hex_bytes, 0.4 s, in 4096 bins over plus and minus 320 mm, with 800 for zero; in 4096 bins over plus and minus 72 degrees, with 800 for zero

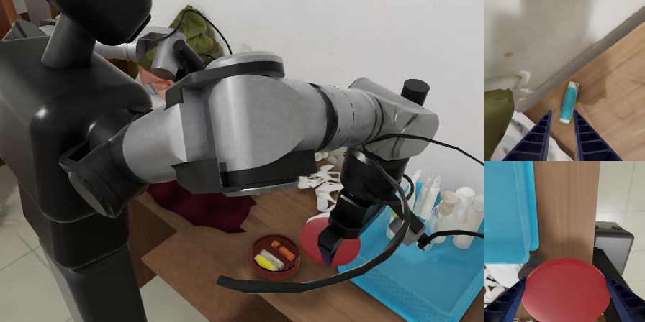R 182 625 519, -1 100 0, -68 -1 -74, 95. L -70 745 1188, 47 78 41, 23 34 -91, 29. Camera 790, 0 64 77, 100 0 0

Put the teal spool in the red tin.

8008008008008008003A980780B81E7EF7EF824BA4
